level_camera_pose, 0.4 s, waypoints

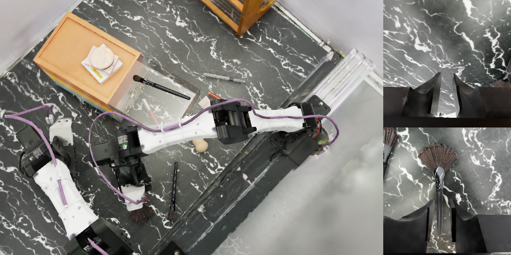R -166 1210 79, 3 76 -65, -95 -18 -25, 27. L -336 1174 118, -1 99 15, 100 0 9, 20. Camera 1264, 0 98 20, 100 0 0
R459802270503576435405482475027 L416794280499599515600500509020

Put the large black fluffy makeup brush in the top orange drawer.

R459809270505576435404485475027 L416794280499599515600500509019
